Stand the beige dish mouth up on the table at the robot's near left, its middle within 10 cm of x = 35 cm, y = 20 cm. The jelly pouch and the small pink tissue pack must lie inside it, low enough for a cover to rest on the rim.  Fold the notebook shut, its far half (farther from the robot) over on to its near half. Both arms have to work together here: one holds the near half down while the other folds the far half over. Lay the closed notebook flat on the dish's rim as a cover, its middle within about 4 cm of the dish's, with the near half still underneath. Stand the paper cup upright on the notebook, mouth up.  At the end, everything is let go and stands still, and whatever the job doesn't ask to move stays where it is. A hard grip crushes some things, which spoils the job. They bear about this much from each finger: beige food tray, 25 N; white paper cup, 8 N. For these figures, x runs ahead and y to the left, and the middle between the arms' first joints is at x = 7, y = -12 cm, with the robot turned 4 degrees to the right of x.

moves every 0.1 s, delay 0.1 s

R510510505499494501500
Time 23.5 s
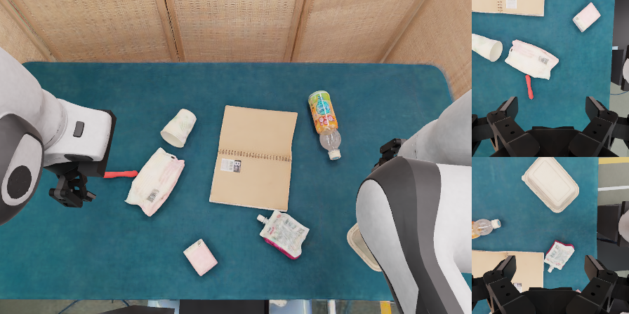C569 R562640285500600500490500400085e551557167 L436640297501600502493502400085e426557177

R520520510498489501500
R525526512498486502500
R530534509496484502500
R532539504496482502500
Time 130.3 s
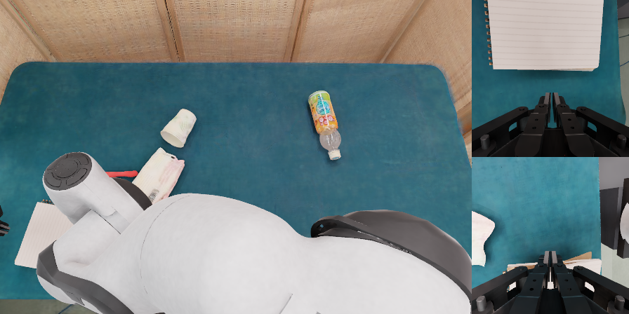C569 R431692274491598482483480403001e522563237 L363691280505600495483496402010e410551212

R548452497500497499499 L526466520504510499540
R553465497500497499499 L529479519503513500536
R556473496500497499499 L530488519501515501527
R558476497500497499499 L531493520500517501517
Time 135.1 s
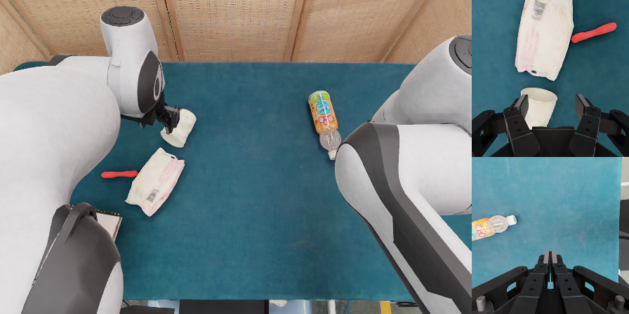C569 R559646301500600501488501401001e558550185 L450687344495599488404499528060e450560251

R500497490499497500499 L515506519499511500500e502511517
R501497492 L511507516499508500500e498509517
R501499494 L506508514499506500500
R500501496 L502506512499506501500
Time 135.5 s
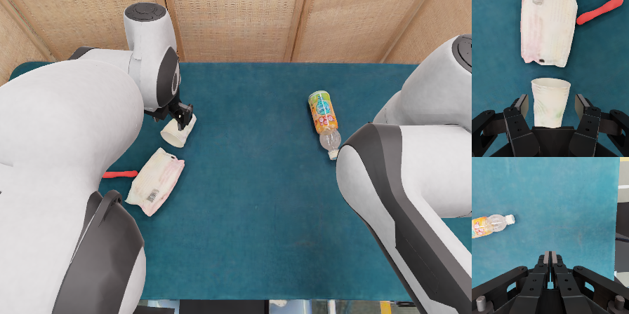C569 R559645299501600500491500400001e558551183 L457689348495599487408500539060e453563255

R499503497 L501505511500505501500
R498503499 L501504510500505501500
R498502500 L502504509500504501500e492504509
R499500501 L502504509500504501500e490503510
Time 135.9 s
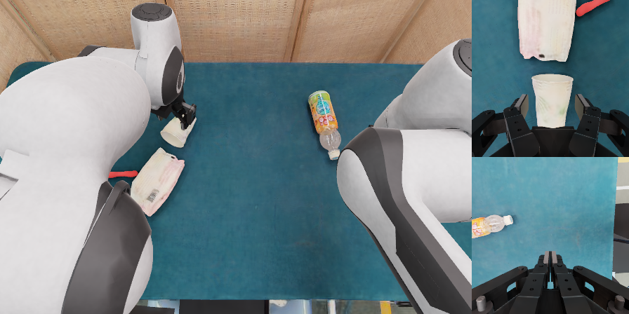C569 R559645298501600500491500400001e558551182 L459692350495599487410501543060e454565258

R499500502 L501503510501503501500
R499500502 L498501509
R499500502 L497499508
R499500502 L497497507502501502500
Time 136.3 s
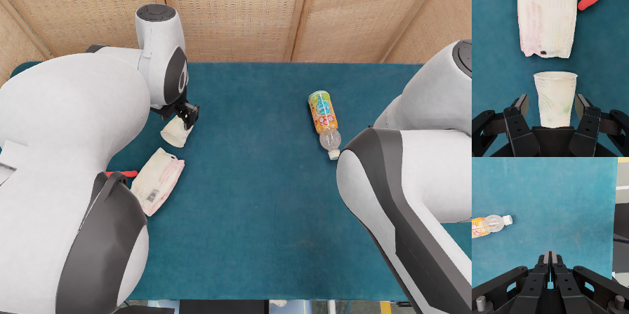C569 R559646298501600500491500400001e558551182 L460694351495599486411502545060e452566260

R499500502 L496497507502501502500
R500500502 L496497507502501502500
R500500502 L496497506
R500500502 L498498504
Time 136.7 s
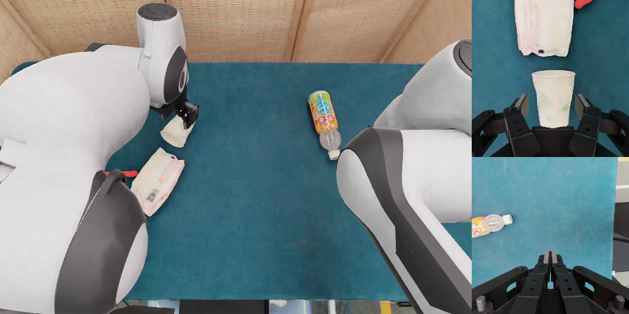C569 R559646298500600500491500400001e558551182 L460693352494599486412501547060e452566260

R500500502 L500499502
R500500502
R500500502
hold
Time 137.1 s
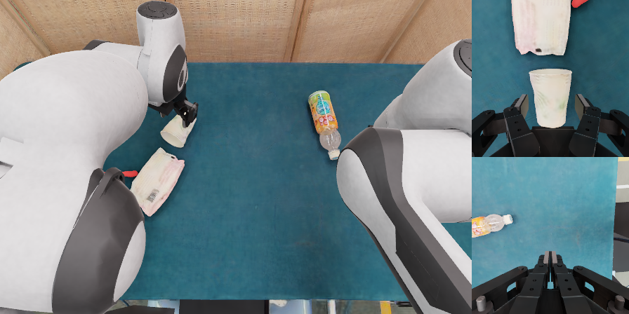C569 R559646298500600500491500400001e558551182 L459693353494599487411500546060e452566261

hold
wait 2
L499503498
L499506498
L498507498
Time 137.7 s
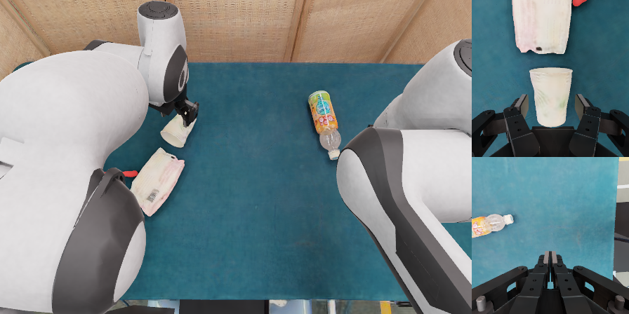C569 R559645298500600500491500400001e558551182 L459693353494599488411500546060e452567261

L498510498
L499512498e493502506
L499511498e491502507
L498512498
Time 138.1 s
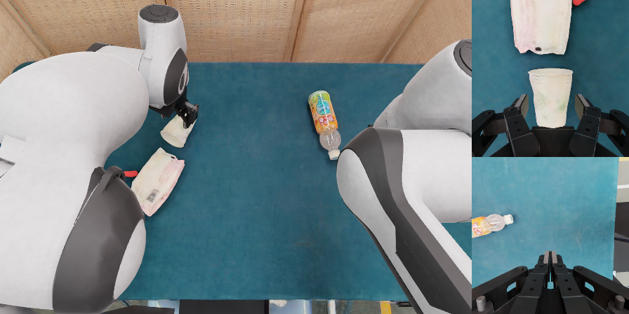C569 R559645298500600500491500400001e558551182 L459695353493599488411500546060e451567261

L498511498
L498510498
L500511498
L500512499e493504507
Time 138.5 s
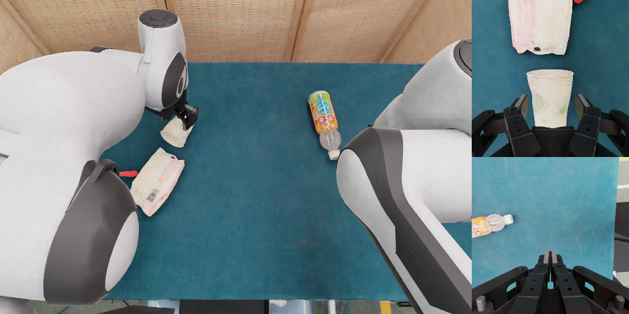C569 R559646298500600500491500400001e558551182 L459698352494599488411500546060e449568263

L500512499e491503507
L499512499
L498511499
L498510499
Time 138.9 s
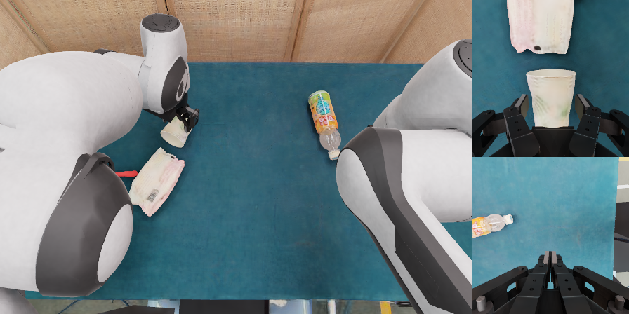C569 R559646298500600500491500400001e558551182 L459700352494599488411500546060e448568265

L499510499
L499509499
L499509499e492503506
L499508499e490503506
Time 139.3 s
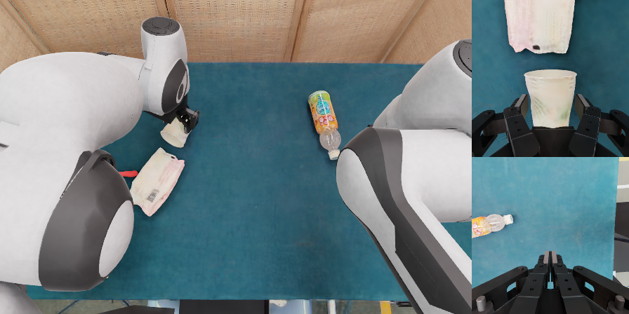C569 R559646299500600500491500400001e558551182 L459702352494599488411500546060e448569266

L499508499
L498508499
L499508499
L499509499
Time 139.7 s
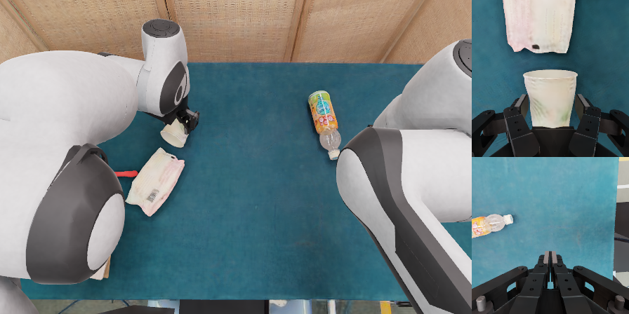C569 R559646299500600500491500400001e558551182 L459703352494599488411500546060e446570267

L500509499
L499509499e493504506
L499509499e492504506
L500500500
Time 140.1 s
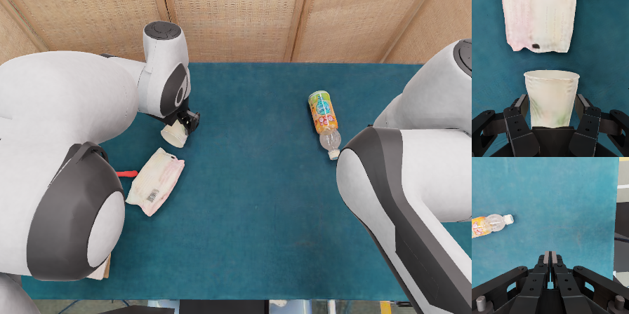C569 R559646299500600500491500400001e558551182 L459705352493599488411500546060e445570267

hold
hold
hold
L500497500
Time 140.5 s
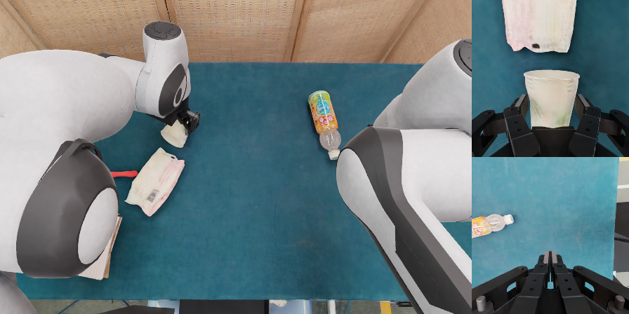C569 R559646299500600500491500400001e558551182 L459705352494599488411500546060e444570268

L500494500
L500486500
L499478499
L499466498
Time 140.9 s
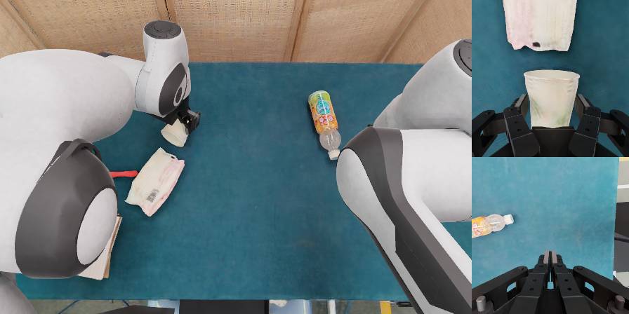C569 R559646299500600500491500400001e558551182 L460704353494599489411500546060e443569267

L498456496
L498448494
L498445494
L497459493
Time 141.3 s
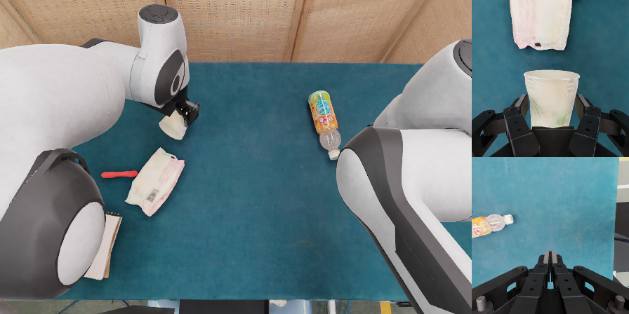C569 R559646299500600500491500400001e558551182 L460693354494599490411500546060e442566263

L497475492
L497490492
L497498492
L498500492497500501500
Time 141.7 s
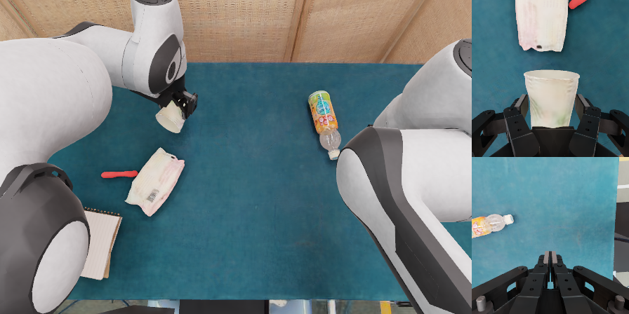C569 R559646299500600500491500400001e558551182 L460685354494599490411499546060e441563259

L498500492
L498500494
L499499496
L500499498
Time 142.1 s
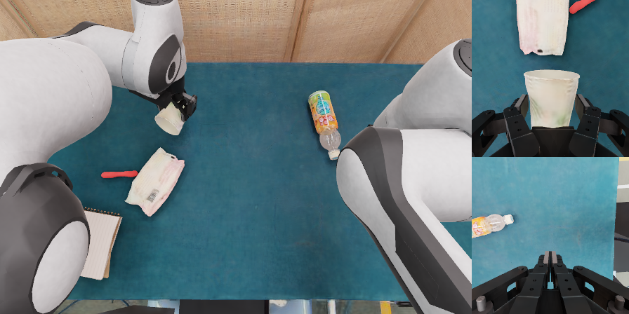C569 R559646299500600500491500400001e558551182 L459685353494599488411500546060e441563259

L500499499
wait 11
L498482497
L497464495
L488459485494499502500
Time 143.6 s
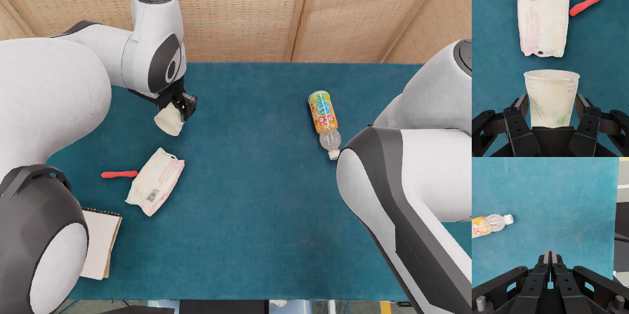C569 R559646299500600500491500400001e558551182 L459683352493599487411500546060e441562258

L480461476487498505500
L483475481489498504500
L481486480487497505500
L479494477485497505500
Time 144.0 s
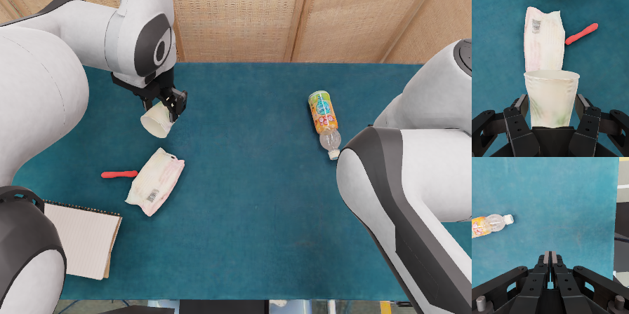C569 R559646299500600500491500400001e558551182 L454672345490597477410501544060e439559253

L480497479485497505500
L478497478484496505500
L475496477483496506500
L478498481485497505500
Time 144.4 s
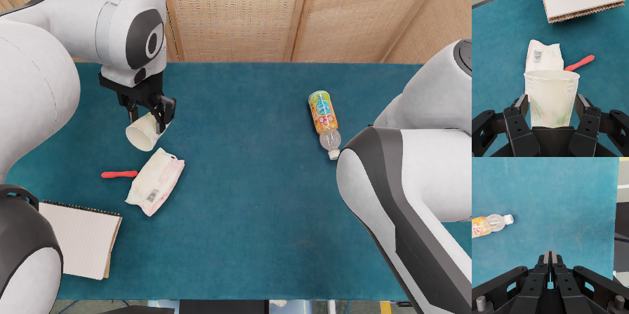C569 R559646299500600500491500400001e558551182 L447669334485591461409502541060e438558253

L477499481484497505500
L476500478482496505500
L479502482484496504500e494512521
L478503481483496505500e493514523
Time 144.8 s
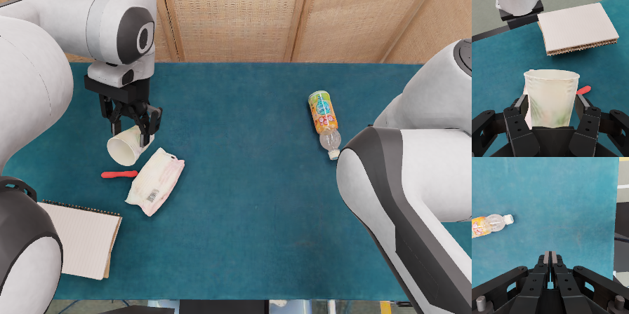C569 R559646299500600500491500400001e558551182 L439667325481582446407503537060e438559254

L476504479482496505500
L481504482484497504500
L480505481483497504500
L479505478481496504500
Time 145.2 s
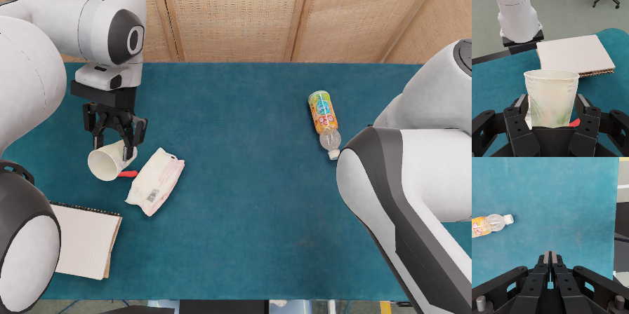C569 R559646299500600500491500400001e558551182 L431666315478570432406502533060e436561257

L482506482483497503500
L479508481482496504500
L475509479481496504500
L479509483484496503500
